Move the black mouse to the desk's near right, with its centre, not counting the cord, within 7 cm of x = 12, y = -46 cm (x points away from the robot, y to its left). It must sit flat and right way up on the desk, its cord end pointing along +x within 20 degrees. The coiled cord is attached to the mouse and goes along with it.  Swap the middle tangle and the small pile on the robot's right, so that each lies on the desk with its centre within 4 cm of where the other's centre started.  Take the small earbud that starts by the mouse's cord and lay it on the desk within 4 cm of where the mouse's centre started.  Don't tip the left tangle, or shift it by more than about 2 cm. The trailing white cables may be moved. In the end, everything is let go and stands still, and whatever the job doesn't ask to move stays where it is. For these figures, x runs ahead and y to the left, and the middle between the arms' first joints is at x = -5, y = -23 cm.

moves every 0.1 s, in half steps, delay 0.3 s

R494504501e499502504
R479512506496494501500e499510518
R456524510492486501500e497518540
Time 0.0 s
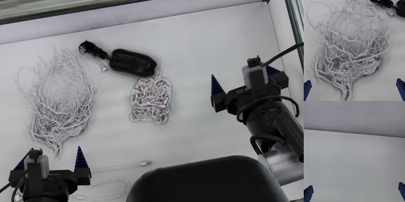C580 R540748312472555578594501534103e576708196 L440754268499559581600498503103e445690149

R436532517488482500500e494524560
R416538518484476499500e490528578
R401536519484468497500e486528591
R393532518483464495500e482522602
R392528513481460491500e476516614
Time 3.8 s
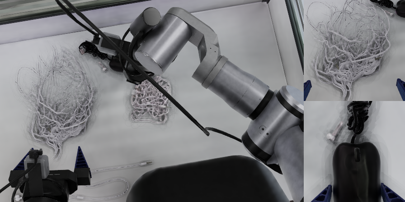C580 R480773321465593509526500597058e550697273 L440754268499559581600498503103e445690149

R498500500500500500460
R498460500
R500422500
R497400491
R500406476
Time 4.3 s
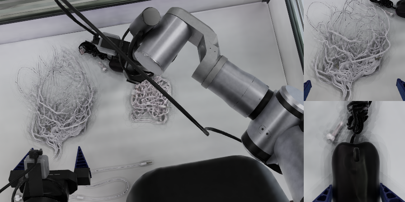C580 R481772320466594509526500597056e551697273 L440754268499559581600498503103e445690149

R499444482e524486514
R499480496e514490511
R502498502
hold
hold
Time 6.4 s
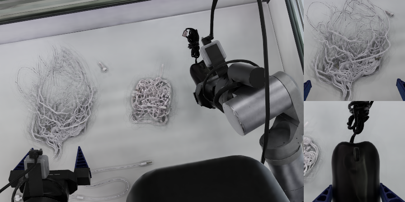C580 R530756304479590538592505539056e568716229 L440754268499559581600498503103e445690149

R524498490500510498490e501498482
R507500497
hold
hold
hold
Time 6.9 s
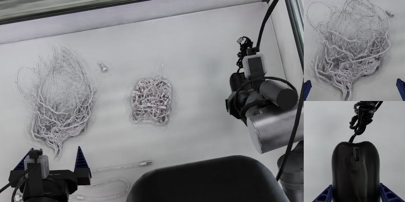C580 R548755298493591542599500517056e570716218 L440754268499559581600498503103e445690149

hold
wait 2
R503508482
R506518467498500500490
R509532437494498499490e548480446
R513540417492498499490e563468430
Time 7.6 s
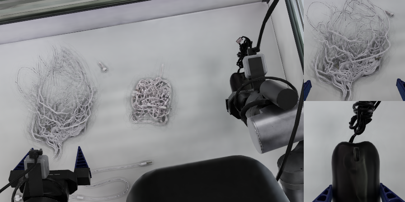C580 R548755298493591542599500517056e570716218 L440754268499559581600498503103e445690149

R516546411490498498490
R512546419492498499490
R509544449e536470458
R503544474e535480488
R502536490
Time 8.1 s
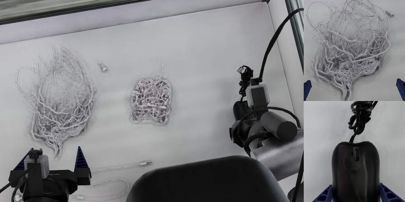C580 R550763283494592537599500517056e578711203 L440754268499559581600498503103e445690149

R501528492
R500514498498500500517
R501506496498500500517
R500502498498500500514
hold
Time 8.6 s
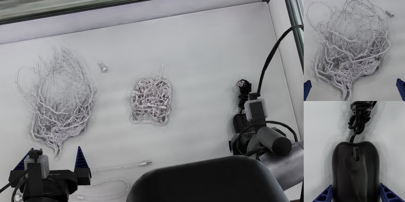C580 R552772276494593536599500517057e583706197 L440754268499559581600498503103e445690149

hold
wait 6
R498478512506500501500 L511502508497510504500
R496456524510500502500 L524502516495520505500
R495430554524500504500 L540500527492534509500
R494416580535500506500 L551500535490546512500
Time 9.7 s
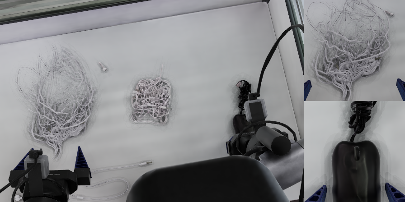C580 R552772276494593536599500517071e584706197 L440754268500559581600498502103e443690150

R495418597543500508508e521492506 L556498542487550514500
R496426605550500507508e520492501 L557498543487550514500
R497436597546500506509 L557498543489550514500
R498444583539500507505 L556502542489550516500
R503460562530500503500 L554504542489550514500
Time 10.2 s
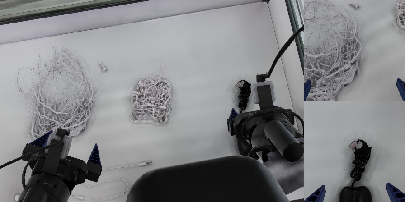C580 R550754294489579560599501517076e585706198 L451755275520568570594506467103e424697164

R503474541520500501500 L554502540487550514500
R501490518510500502500 L550504539487548516500
R501496506 L552502542489550516500
L552504542487550516500
L552504542487548514500
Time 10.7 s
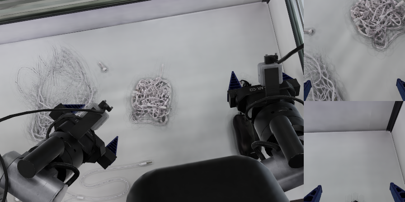C580 R549743311486559579598500518083e586706198 L466756284539579547569510428103e409703195

L552504542487548514500
L550506541487548516500
L546504539489544514500
L541504534490538512500
L526504523490526510500
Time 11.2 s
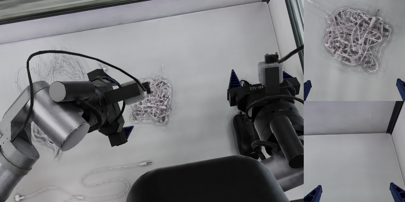C580 R549743311486559580598500518083e586706198 L479757292543588521533507406103e411702227

Re509498506 L517502517495518507500
Re509498506 L507504507497510504500
hold
hold
hold
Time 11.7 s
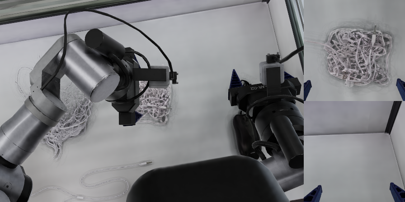C580 R550743311486559580599500517083e587705198 L488758300538593501501501400103e423697249

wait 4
L511524498
L519546497
L522558492
L521558494
L517546495
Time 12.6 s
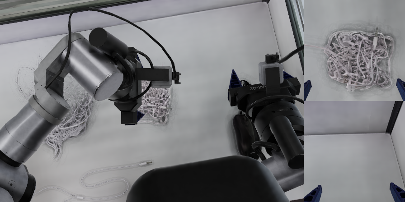C580 R549743311486559580598500517083e587705199 L490761300538593501500501400103e425697249

L511530498
L504516501e496492510
L502510500e492488511
L495504503500500502460
L498500502500500500460
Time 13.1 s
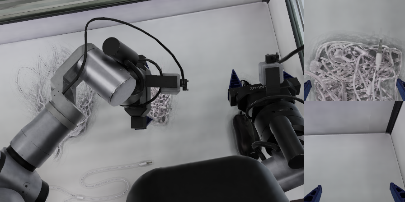C580 R549743311486559580598500517083e587705199 L494771299537593500500500400103e430700248

L498500502500500500460
L500500502500500500460
L500500502500498500460
L500500500500498500460
L500500500500500500471
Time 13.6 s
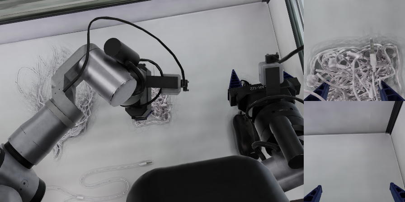C580 R549743311486559580598500517083e587705199 L494773299537593500500500400059e429699249

L500500500500500500477
L500500500500500500477
L500500500500500500477
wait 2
L500454500
L500410500
L505430509
L503478505
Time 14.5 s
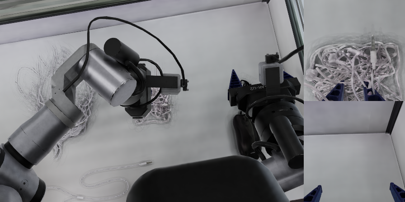C580 R549743311486559580598500517083e587705199 L494771298537593499501499400024e429699249

hold
hold
L487500481500494500490
L474500465500488500490
L452500437500482500490
L441498421500476500490
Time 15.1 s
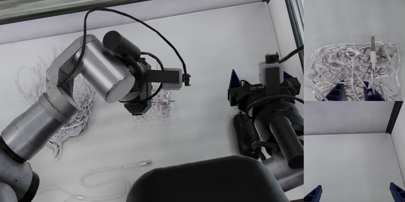C580 R549743311486559580598500517083e587705199 L494761299537593500502500400024e425696250

L435500409500474500490
L439496408500474498490
L437496408500474498490
L437496410502474498490
L444512417500478498490
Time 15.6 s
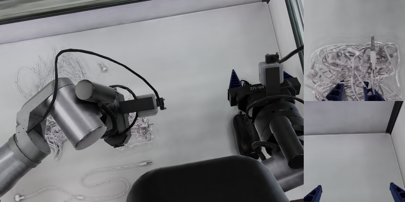C580 R549743311486559580598500517083e587705199 L479762281536593508522500403024e410699232

L449528422500482500490
L466542451500488500490
L484548473
L494538491
L497528493
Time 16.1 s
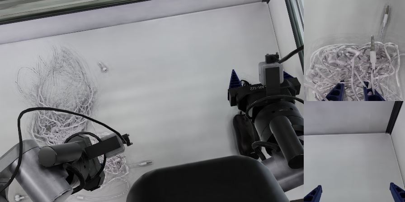C580 R549743311486559580598500517083e587705199 L465765261534593516541501409024e398695206

L500514498500500500532
L500506498498500500532
L502502500500500500526
L500502500500500500508
hold
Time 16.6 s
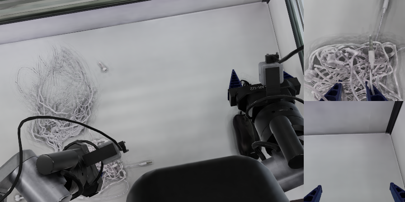C580 R549743311486559580598500517083e587705199 L463772259534593516542500409038e398695201

hold
hold
hold
hold
hold
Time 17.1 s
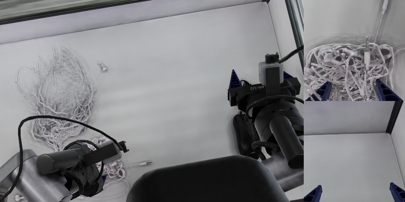C580 R549743311486559580598500517083e587705199 L463772259534593516542500409055e398695201

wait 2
L490478496
L483456495
L470428509502496500500
L462410520502492500500
L462442566504480503518
L467480606504470503518
L469498618502464500524
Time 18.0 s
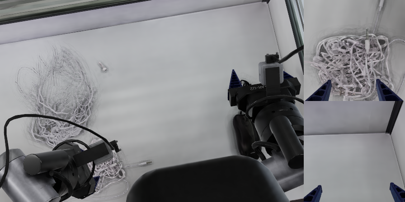C580 R549743311486559580598500517083e587705199 L459762258534593515544498410055e394690202

L467498620500464500516
L471498609500468500520
L472498603502470500513
L479500573502478500512
L485498550500484500506
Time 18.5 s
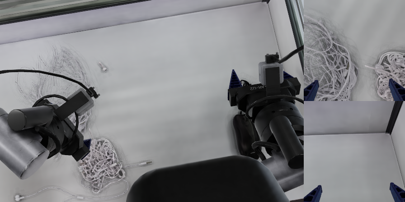C580 R549743311486559580598500517083e587705199 L451758284528593525567499426088e396692214

L492498523500492500500
L496496510
hold
hold
hold
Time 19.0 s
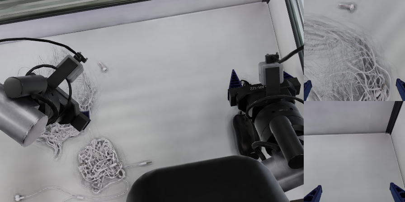C580 R549743311486559580598500517083e587705199 L447758297524593529577500436102e400694223

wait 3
L507522507
L512546514
L516560513
L513558517
L510544512
L507532507
L503518505
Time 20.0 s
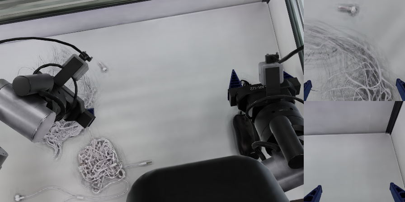C580 R549743311486559580598500517083e587705199 L449766300524592530577500437102e403697224

L504510501
L502504500500500502460
L502502500500500500460
L502500498498500500460
L502500498498500500460
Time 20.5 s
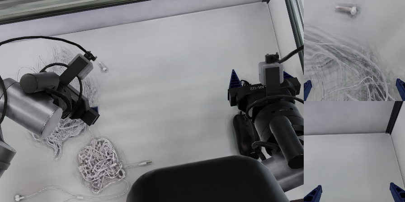C580 R549743311486559580598500517083e587705199 L450772302524593529577500437096e406699225

L500502500500500500460
L500502500500500500460
L500500500500500500460
hold
hold
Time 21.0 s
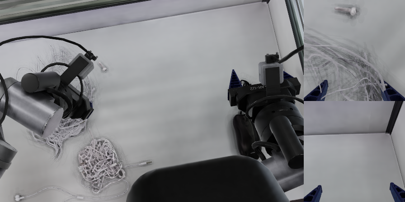C580 R549743311486559580598500517083e587705199 L450772302524593529578500437063e406699226

L500456498
L500410500
L500430510
L503474509
hold
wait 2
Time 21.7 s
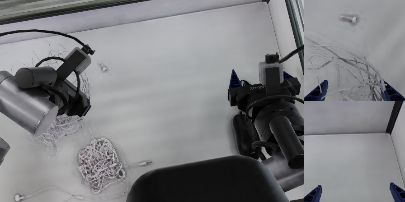C580 R549743311486559580598500517083e587705199 L450761302524593529578500437063e404696227

L517484495500502500490
L534470492500506500490
L573476487502526500490
L603490480500542500490
L616496474500550500490
L614496475500550500490
L612500473500548500490
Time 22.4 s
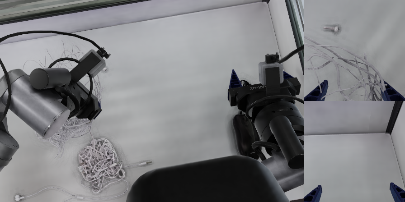C580 R549743311486559580598500517083e587705199 L461757299527593526569500428063e406697231

L612500475500548500490
L610502473500550500490
L610502475500550500490
L593528478500538500490
L578554483500528500490
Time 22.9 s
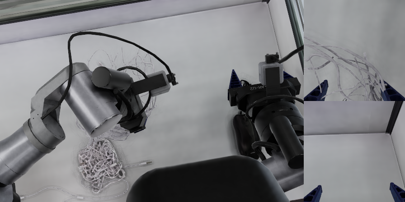C580 R549743311486559580598500517083e587705199 L491757292536593511530500405063e419699243

L543566489498514502490
L521560496
L502544500
L501530496
L500514502500500500519
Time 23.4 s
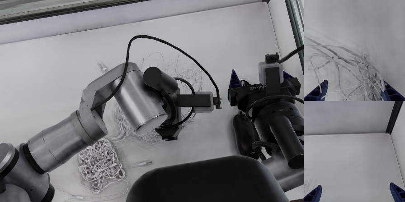C580 R549743311486559580598500517083e587705199 L511766288538593502504500400063e433701249

L500506500500500500519
L500502500500500500516
hold
hold
hold
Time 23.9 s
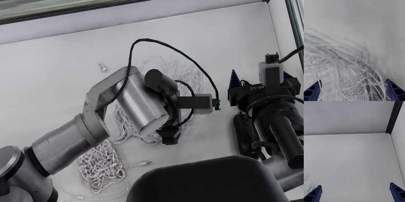C580 R549743311486559580598500517083e587705199 L511771287538593501504500400079e435702248

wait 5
L492476501
L482454499
L458428495502496500500
L442416486502494500500
L421448466502488498507
L406484447502482498507
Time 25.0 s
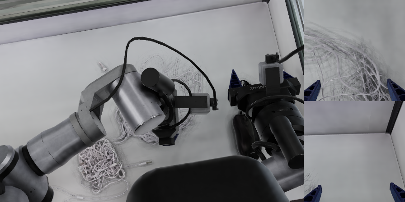C580 R549743311486559580598500517083e587705199 L509768287537593501504499400081e433701248

L396502433500478500509
L401498438500478498506
L401498438500478500508
L399498438500478500506
L409498441500482500507
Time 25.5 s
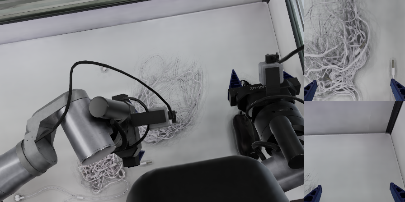C580 R549743311486559580598500517083e587705199 L485758275537593507520500402090e410698233

L414500446500482500505
L438498461502486500504
L456498472500490500500
L482498489
L494498497e502502488
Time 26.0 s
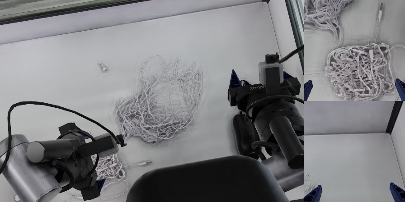C580 R549743311486559580598500517083e587705199 L461759261535593513537500407101e393688209

hold
hold
hold
hold
L508522503
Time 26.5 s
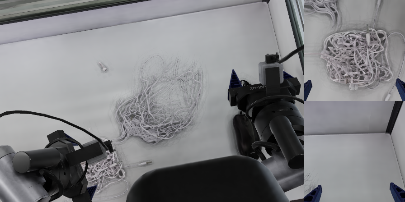C580 R549743311486559580598500517083e587705199 L457758258535593514540499408102e391685203

L515546507502498500500
L520558503
L520558501498496500500
L514544500
L510530500
L504516503
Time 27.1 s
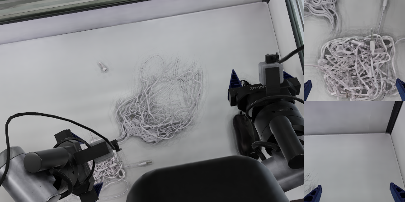C580 R549743311486559580598500517083e587705199 L460767260534593516541501409102e394690202

L504510503
L502504502500500500460
L500502500500500500460
L500500500500500500460
L500500500500500500460
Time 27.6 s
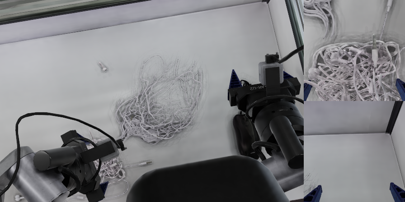C580 R549743311486559580598500517083e587705199 L462772260534593516542500409095e397694202

L500502500500500500460
L500502500500500500460
L500500500500500500473
L500500500500500500477
L500500500500500500477
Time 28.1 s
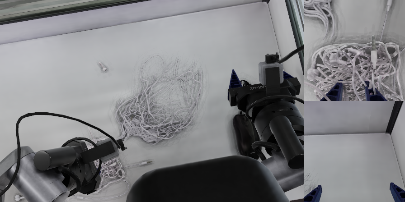C580 R549743311486559580598500517083e587705199 L462773260534593516542500409026e397694203

L500500500500500500477
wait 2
L500456500
L500410500
L503430507
L503478505
L500500500
hold
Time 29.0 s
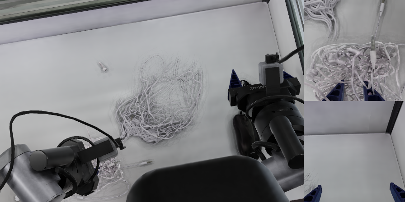C580 R549743311486559580598500517083e587705199 L462763260534593515542500409024e395692204

hold
L487500518500492500490
L475502536500486500490
L455504569500474500490
L442504589500466500490
L433504602502464502490
L434506600502464500490
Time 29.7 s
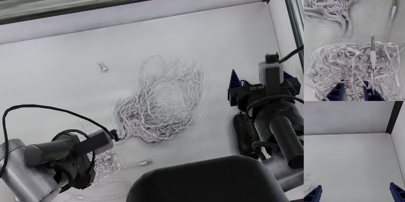C580 R549743311486559580598500517083e587705199 L459762265533593518548500412024e395691206

L437512594500466500490
L439518591500468500490
L458530564500480500490
L475542536500492500490
L490538512
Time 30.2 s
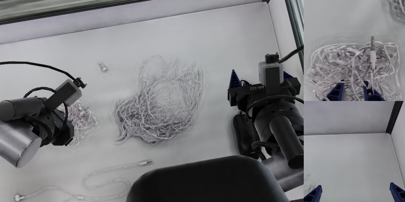C580 R549743311486559580598500517083e587705199 L443764289526593527572500431024e396693214

L495526505
L498512502500500500532
L500504502500500500532
L500500502502500500526
L500500502502500500507
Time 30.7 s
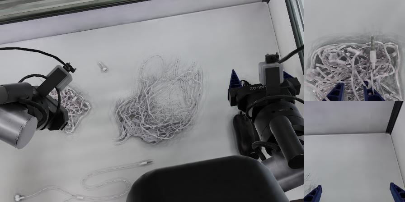C580 R549743311486559580598500517083e587705199 L439772295524593528576500435026e400695218

L500500500
hold
hold
hold
hold
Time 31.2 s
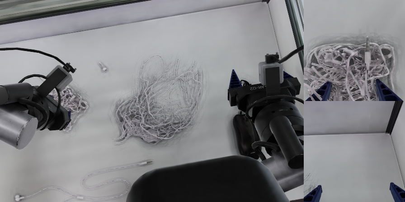C580 R549743311486559580598500517083e587705199 L439772296524593529576500435054e399695217

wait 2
L493480493
L488458486
L488432486502492500500
L494416487502484500500
L523450508506468499500
L548490529511456498500
L568510528511454496494
L564510531511452498494
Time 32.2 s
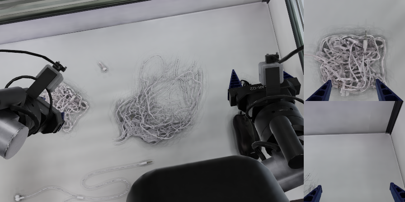C580 R549743311486559580598500517083e587705199 L437759294520592533583502444054e397692215

L565510534511452496494
L563510533511452496500
L559514533509452497495
L561514533509452497500
L556514528507456497500
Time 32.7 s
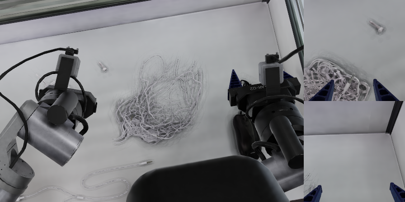C580 R549743311486559580598500517083e587705199 L451760303503587549599503487048e413706219

L550514525506460499500
L533510518504470501500
L527508511502482498500
L507506505500490500500e505494519
L504504501e491494515
